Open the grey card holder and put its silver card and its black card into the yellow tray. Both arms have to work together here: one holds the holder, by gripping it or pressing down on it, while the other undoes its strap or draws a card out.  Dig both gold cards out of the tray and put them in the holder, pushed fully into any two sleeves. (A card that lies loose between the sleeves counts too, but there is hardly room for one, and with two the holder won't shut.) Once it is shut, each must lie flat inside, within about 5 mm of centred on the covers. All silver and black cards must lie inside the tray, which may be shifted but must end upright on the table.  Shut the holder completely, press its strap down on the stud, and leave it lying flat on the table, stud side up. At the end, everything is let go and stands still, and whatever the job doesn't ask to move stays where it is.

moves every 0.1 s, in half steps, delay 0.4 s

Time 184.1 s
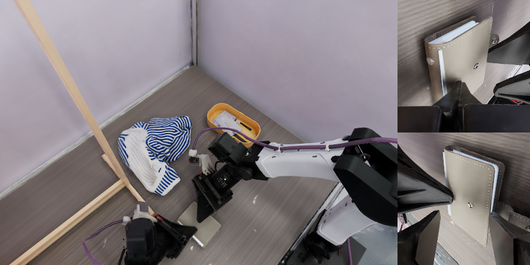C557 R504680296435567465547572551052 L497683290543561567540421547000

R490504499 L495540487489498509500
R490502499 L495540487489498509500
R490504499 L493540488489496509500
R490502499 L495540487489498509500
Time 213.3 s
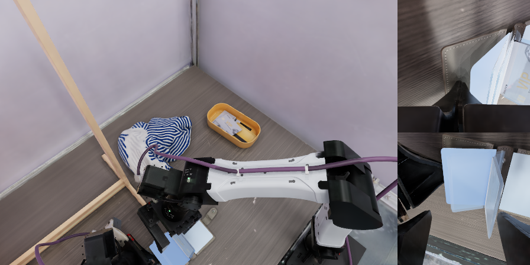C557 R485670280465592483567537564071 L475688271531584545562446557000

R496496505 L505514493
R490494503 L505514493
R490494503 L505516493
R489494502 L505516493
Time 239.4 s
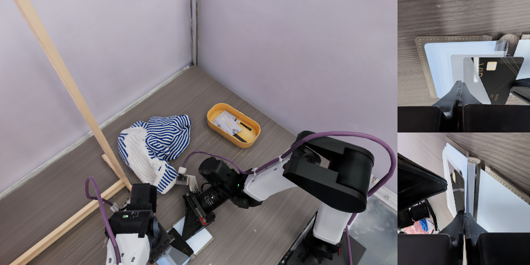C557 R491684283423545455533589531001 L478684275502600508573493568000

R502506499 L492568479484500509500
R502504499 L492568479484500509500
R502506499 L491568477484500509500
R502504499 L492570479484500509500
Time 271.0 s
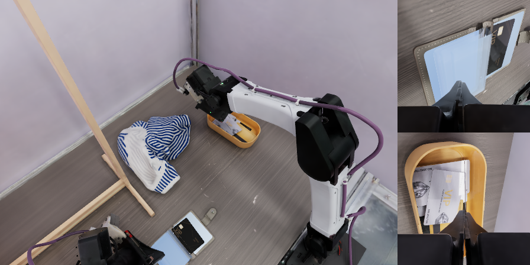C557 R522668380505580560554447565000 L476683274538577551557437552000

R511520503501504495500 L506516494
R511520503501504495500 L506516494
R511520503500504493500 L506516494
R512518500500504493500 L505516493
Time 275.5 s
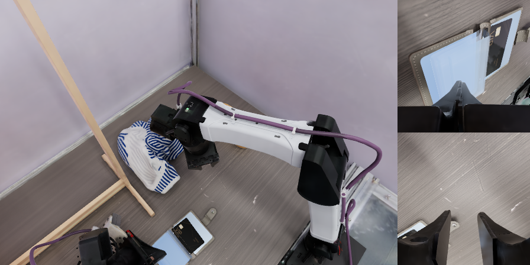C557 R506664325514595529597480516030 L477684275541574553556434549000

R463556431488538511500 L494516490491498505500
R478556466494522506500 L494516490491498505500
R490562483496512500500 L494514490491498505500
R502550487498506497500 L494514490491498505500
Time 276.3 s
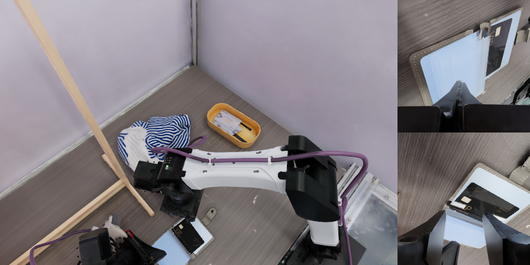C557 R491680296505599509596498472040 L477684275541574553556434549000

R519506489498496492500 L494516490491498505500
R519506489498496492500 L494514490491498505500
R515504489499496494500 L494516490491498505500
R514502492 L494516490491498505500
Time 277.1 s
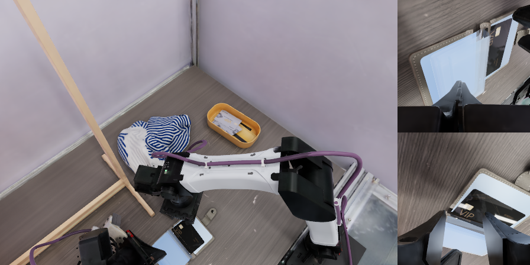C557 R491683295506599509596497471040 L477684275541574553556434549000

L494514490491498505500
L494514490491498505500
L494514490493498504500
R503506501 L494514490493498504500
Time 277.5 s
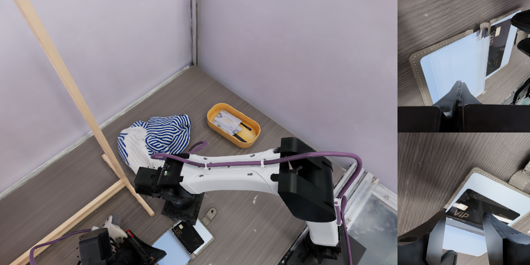C557 R492683295508599508596495471040 L477684275541574553556434549000

R505512501498502501500 L494514490491498505500
R508516502 L494516490491498505500
R505516501 L494516490491498505500
R498510504501502506500 L494514490491498505500
R493508504501502506500 L494514490491498505500
R487504505502502508500 L494514490491498505500
R488504507502502508500 L494514490491498505500
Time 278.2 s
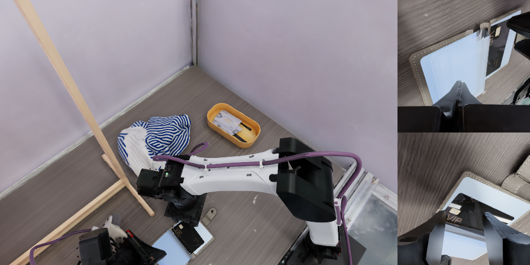C557 R494685294510599508596493472040 L477684275541574553556434549000

R490506506502502508500 L494514490493498504500
R492506507501502506500 L494514490493498504500
R490502506501502506500 L494516490491498505500
R490500506501502506500 L494514490491498505500
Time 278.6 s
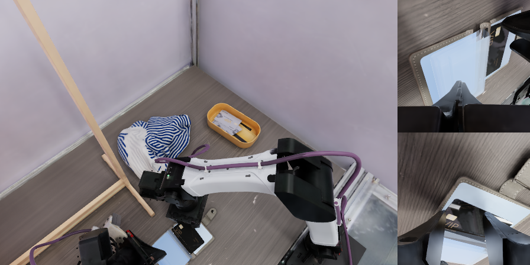C557 R494687294510599508596493472040 L477684275541574553556434549000

R490500506501502506500 L494516490491498505500
R490500506501502506500 L494514490491498505500
R490500506501502506500 L494514490493498504500
R491500505501502506500 L496514489492498502500
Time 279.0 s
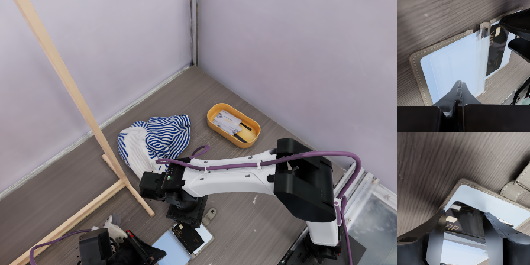C557 R495687294510599508596493472040 L477684275541574553556434549000

R491500505 L496514489492498502500
R492500502 L496514489492498502500
R493500504 L496514489492498502500
R497500502 L496514489492498502500
L498514489492498502500
R503498498 L498514489492498502500
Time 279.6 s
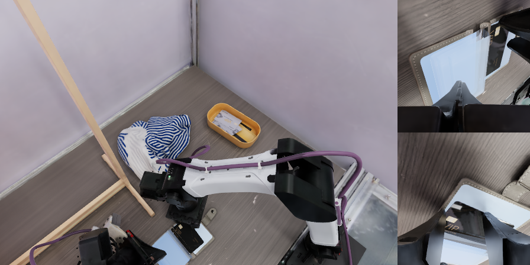C557 R494688294508599508596494472040 L477684275541574553556434549000

R506496494 L498514489492498502500
R510496490 L496514489492498502500
R510496485 L496514489492498502500
R511496487 L496514489492498502500
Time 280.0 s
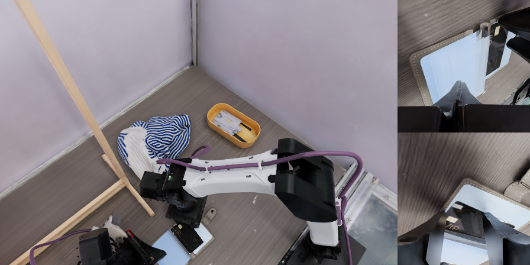C557 R494688294508599508596495472040 L477684275541574553556434549000

R516496484 L498514489492498502500
R519496480 L498514489492498502500
R520496479 L497514488492498502500
R519496480499500494500 L496514489492498502500
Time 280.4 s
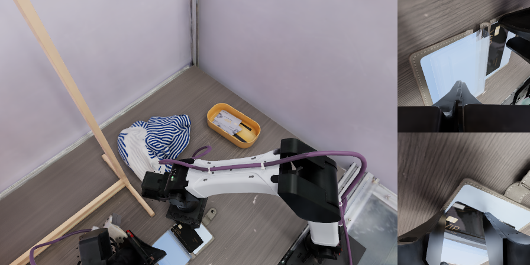C557 R494688294506600508596497471040 L477684275541574553556434549000

R518496483499500494500 L496514489492498502500
R515496487499500494500 L496514489492498502500
R515496487499498494500 L496514489492498502500
R515496487498498492500 L498514489492498502500
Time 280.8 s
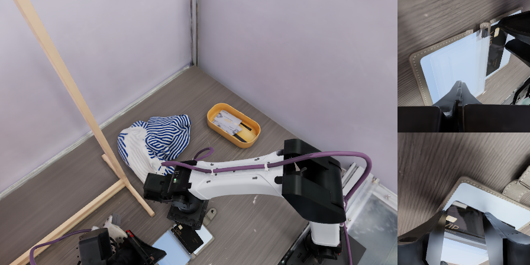C557 R494688293504600509595498470040 L477684275541574553556434549000

R515494487499498494500 L498514489492500502500
R516496488499498494500 L498514489492498502500
R516496491499500494500 L496514489492498502500
R512496497 L496514489492498502500
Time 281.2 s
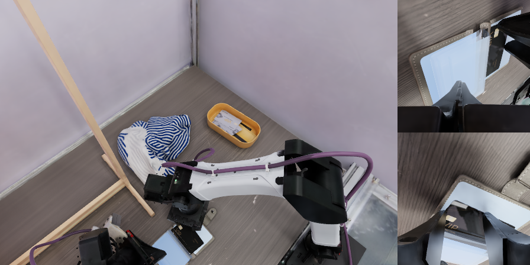C557 R494688293504600509595499470040 L477684275541574553556434549000

R509496499 L496514489492498502500
R503498501 L498514489492498502500
R499498503 L498514489492498502500
R497498502 L498514489492498502500
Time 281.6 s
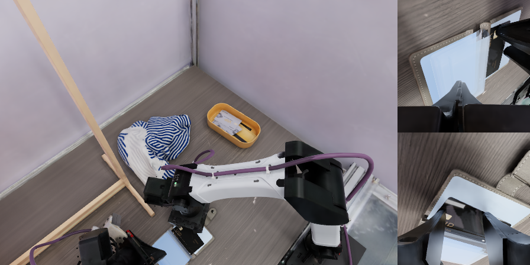C557 R496688291506599508596497471040 L477684275541574553556434549000

R495498503 L496514489492498502500
R495498503 L496514489492498502500
R495498503 L496514489492498502500
R495498503 L498514489492498502500
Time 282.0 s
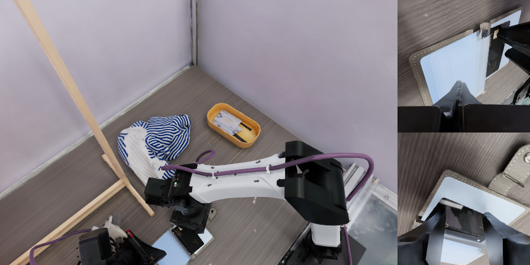C557 R497687291508599508595495471040 L477684275541574553556434549000

R495498503 L498514489492498502500
R495498503 L497514488492498502500
R494498501 L496514489492498502500
R494498501 L496514489492498502500
R496498500 L496514489492498502500
R494498501 L497514488492498502500
R494498501 L498514489492498502500
R494498501 L498514489492498502500
R496500500 L497514488492498502500
R496500500 L496514489492498502500
R496502500 L496514489492498502500
R500502500 L496514489492498502500
L497514488492498502500
L498514489492498502500
R504502500 L498514489492498502500
R504504500 L497514488492498502500
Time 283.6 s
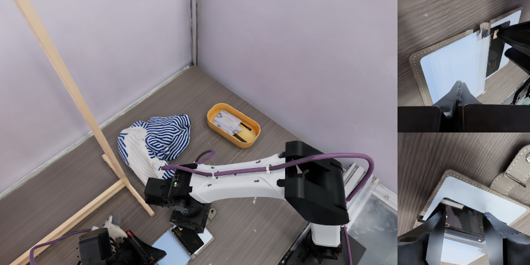C557 R496687291507599508596496471040 L477684275541574553556434549000

R504504500 L496514489492498502500
R506504499 L496514489492498502500
R506504499 L496514489492498502500
R504504500 L497514488492498502500
L498514489492498502500
L498514489492498502500
L496514489492498502500
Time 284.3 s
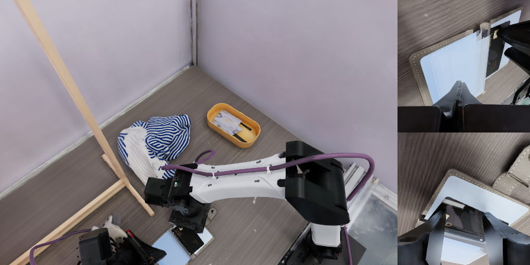C557 R496688291507599508596496471040 L477684275541574553556434549000

L496514489492498502500
R506502503 L496514489492498502500
R513502506 L498514489492498502500
R518502511 L498514489492498502500
R520502511 L497514488492498502500
R517502513 L496514489492498502500
R515502514 L496514489492498502500
R516502516 L496514489492498502500
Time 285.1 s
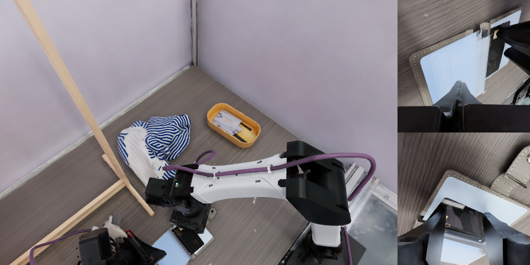C557 R497688291506599508596497471040 L477684275541574553556434549000

R515502514 L498514489492498502500
R511502512 L498514489492498502500
R507502508 L498514489492498502500
R506502506 L496514489492498502500
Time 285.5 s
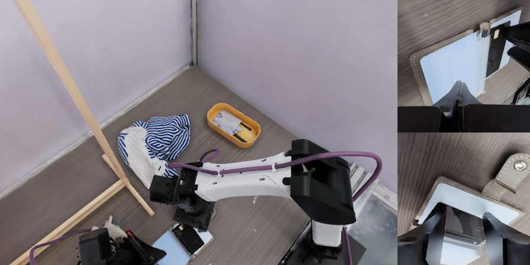C557 R499688292506599508595496469040 L477684275541574553556434549000

R504502507 L496514489492498502500
R504502507 L496514489492498502500
R503502505 L496514489492498502500
R503500505 L497514488492498502500
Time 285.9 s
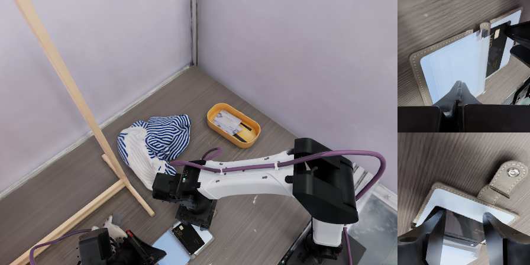C557 R500688293506600508595496469040 L477684275541574553556434549000

R502502503 L498514489492498502500
L498514489492498502500
L497514488492498502500
L496514489492498502500
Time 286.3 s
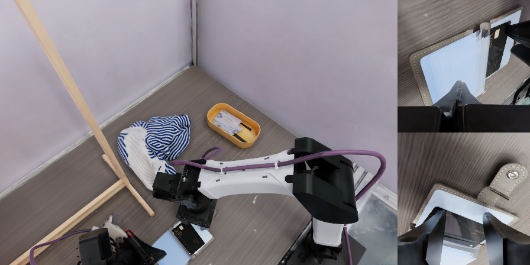C557 R500688293506600508596496471040 L477684275541574553556434549000

R493490500 L496514489492498502500
R484482500 L496514489492498502500
R469482499 L498514489492498502500
R456484500 L497514488492498502500
R462494499 L498514489492498502500
R468504497 L496514489492498502500
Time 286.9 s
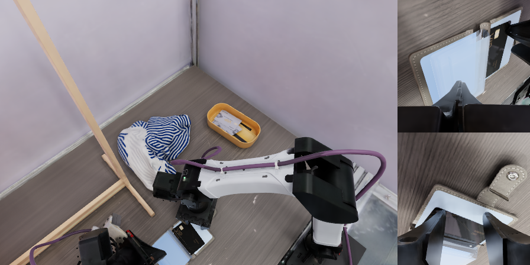C557 R501687293507599507596496471040 L477684275541574553556434549000

R474506494499502494500 L496514489492498502500
R469504495 L496514489492498502500
R470504492 L497514488492498502500
R481508490 L498514489492498502500
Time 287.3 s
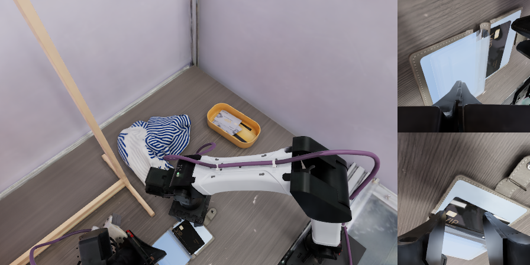C557 R495685295505600508596497471040 L477684275541574553556434549000

R487514489 L498514489492498502500
R490518490 L496514489492498502500
R490522490 L496514489492498502500
R487520489 L496514489492498502500
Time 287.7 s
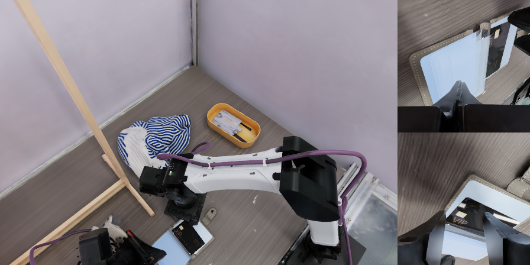C557 R493685295506600508596497471040 L477684275541574553556434549000

R487518489 L498514489492498502500
R490516490 L498514489492498502500
R490512490 L498514489492498502500
R490512490 L496514489492498502500
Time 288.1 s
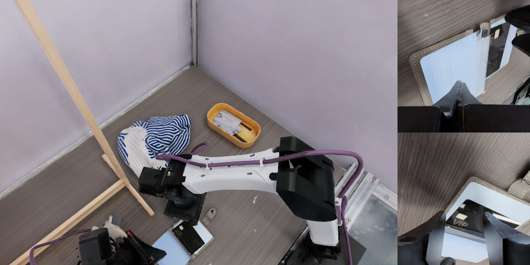C557 R493686295507599508595496471040 L477684275541574553556434549000

R490512490 L496514489492498502500
R490510490 L496514489492498502500
R490506494 L498514489492498502500
R491500501 L498514489492498502500
R493498500 L496514489492498502500
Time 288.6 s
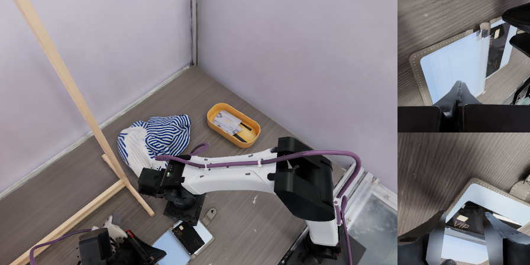C557 R492687295507599507595495471040 L477684275541574553556434549000

R494498501 L496514489492498502500
R496498500 L496514489492498502500
L498514489492498502500
L497514490492498502500
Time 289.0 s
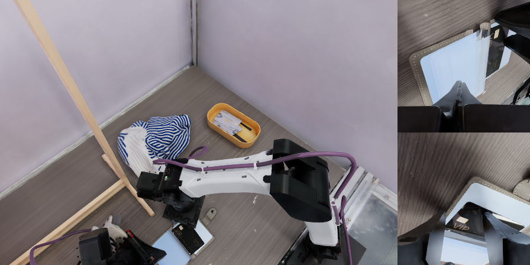C557 R492688294508599508595495470040 L477684275541574553556434549000

L496514489492498502500
R502498496501500497500 L496514489492498502500
R507498492499500494500 L496514489492498502500
R513498486499500494500 L498514489492498502500
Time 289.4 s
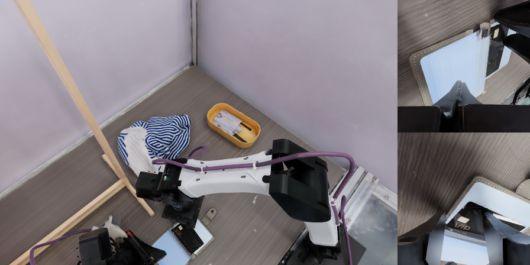C557 R491688294507599508595495470040 L477684275541574553556434549000

R522498483498500492500 L498514489492498502500
R530498480498500492500 L498514489492498502500
R536498479498500492500 L496514489492498502500
R541500479498500492500 L496514489492498502500
R546498476498500492500 L496514489492498502500
R547498473498498492500 L496514489492498502500
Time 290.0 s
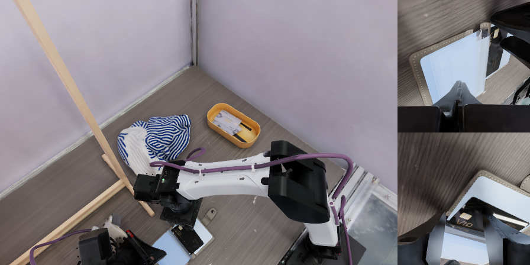C557 R490688293507599508595495470040 L477684275541574553556434549000

R549500469497498490500 L496514489492498502500
R547500473497498490500 L497514488492498502500
R548500475495498491500 L498514489492498502500
R548500475494496490500 L498514489492498502500
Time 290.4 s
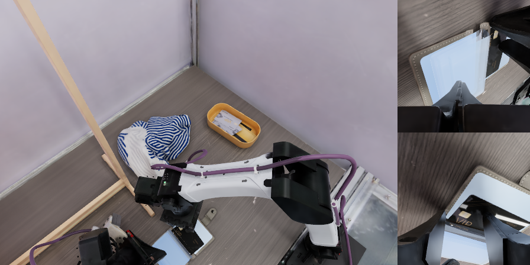C557 R491688291506599509595497469041 L477684275541574553556434549000

R546500476493496488500 L496514489492498502500
R546500476492496486500 L496514489492498502500
R544500479493496488500 L496514489492498502500
R543500482493498488500 L498514489492498502500
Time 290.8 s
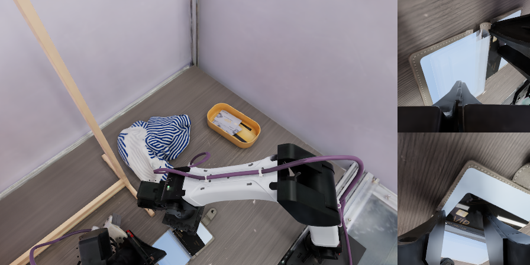C557 R492688290505599510595499468041 L477684275541574553556434549000

R541500483493498488500 L496514489492498502500
R538500485493498488500 L496514489492498502500
R529502490496498489500 L496514489492498502500
R520502495498498492500 L498514489492498502500
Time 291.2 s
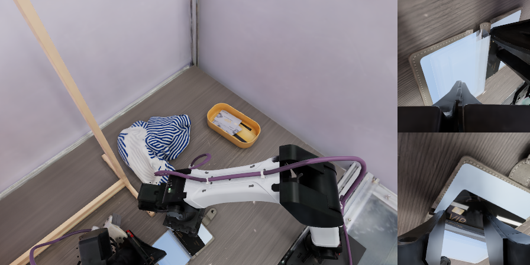C557 R493688289505599510595498469041 L477684275541574553556434549000

R513502499 L498514489492498502500
R509502499 L497514490492498502500
R507502500 L496514489492498502500
R505502501 L496514489492498502500
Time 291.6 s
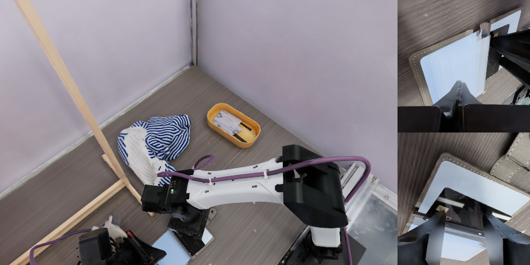C557 R496688287509599507595494469041 L477684275541574553556434549000

R505502501 L496514489492498502500
R504502502 L497514488492498502500
L498514489492498502500
L498514489492498502500
